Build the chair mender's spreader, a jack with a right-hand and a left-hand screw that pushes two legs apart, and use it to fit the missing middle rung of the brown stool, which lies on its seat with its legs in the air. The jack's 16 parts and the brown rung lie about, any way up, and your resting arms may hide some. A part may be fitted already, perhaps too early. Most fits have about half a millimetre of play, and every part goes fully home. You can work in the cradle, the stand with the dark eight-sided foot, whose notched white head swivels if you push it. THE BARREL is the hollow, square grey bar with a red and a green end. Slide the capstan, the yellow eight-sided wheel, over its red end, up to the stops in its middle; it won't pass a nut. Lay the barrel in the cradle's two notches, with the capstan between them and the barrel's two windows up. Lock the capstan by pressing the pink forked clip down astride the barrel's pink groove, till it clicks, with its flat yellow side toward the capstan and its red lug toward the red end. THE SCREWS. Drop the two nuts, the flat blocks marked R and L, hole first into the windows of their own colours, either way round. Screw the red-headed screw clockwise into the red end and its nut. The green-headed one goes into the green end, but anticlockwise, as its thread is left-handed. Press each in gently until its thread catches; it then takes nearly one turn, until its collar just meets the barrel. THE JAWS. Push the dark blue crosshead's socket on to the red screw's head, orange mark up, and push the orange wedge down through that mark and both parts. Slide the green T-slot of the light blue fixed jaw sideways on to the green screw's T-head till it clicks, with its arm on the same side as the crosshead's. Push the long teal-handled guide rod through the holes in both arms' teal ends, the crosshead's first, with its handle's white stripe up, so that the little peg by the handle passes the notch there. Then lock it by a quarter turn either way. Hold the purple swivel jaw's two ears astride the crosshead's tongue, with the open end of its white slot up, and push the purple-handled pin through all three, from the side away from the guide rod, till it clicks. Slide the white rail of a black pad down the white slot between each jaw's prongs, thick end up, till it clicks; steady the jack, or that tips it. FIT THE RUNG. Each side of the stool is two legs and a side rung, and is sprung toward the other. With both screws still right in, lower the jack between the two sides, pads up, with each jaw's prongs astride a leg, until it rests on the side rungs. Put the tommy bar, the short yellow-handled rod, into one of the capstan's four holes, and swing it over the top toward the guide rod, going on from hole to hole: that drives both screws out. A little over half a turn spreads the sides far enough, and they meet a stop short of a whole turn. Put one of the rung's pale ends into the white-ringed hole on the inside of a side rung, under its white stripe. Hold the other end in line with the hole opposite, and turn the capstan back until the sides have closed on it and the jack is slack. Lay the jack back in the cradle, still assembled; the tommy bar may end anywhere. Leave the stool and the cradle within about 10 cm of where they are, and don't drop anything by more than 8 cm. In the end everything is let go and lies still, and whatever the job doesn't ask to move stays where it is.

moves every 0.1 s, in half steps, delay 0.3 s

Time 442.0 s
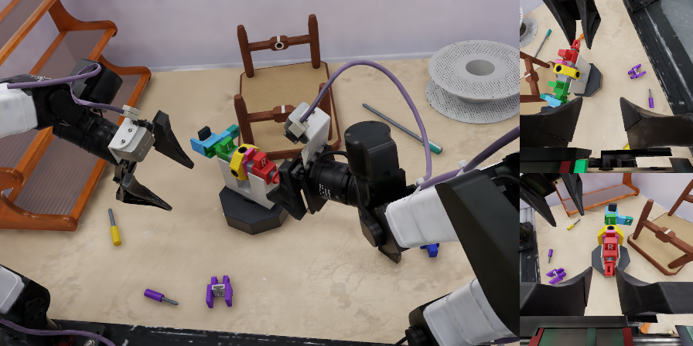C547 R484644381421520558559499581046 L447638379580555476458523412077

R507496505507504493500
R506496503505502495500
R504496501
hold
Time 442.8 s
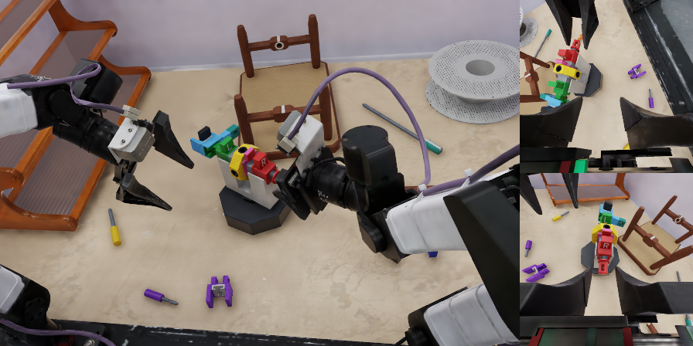C547 R486644383425521563560483578046 L447638379580555476458523412077

R498498502500500502460
R498498502500500502466
R498498502500500502484
R498498502500500502484
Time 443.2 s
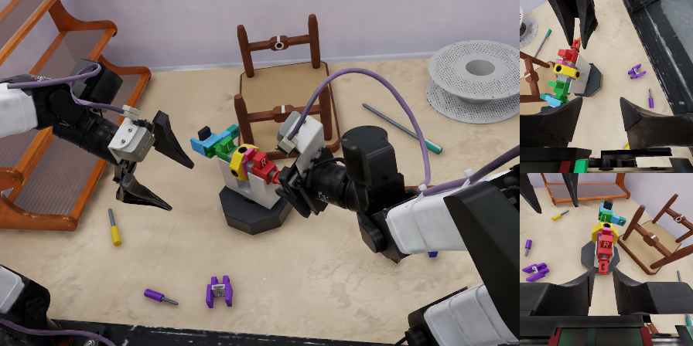C547 R486645383425522563560483578026 L447638379580555476458523412077

R498498502500500502484
R499498504488502512490
R501498504476502522490
R501498506464502530490
R501498504455500534490
R500498502452500538490
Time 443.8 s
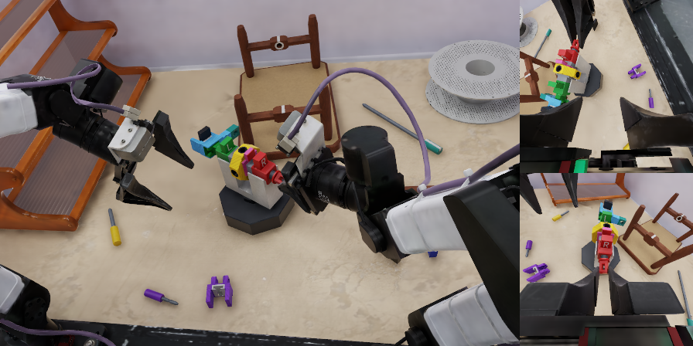C547 R486645383425521563561485578017 L447638379580555476458523412077

R500498500450498538490
R500498500450498540490
R500498500448498539490
R500498502448500539490
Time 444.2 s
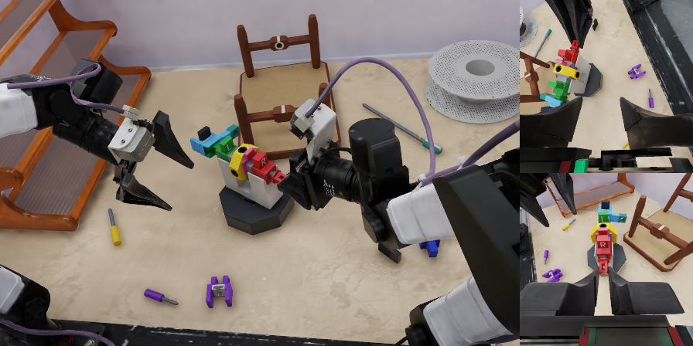C547 R486645383422521559562509578017 L447638379580555476458523412077

R498498502448500539490
R498498502450500538490
R500498502450500538490
R500498500450498538490
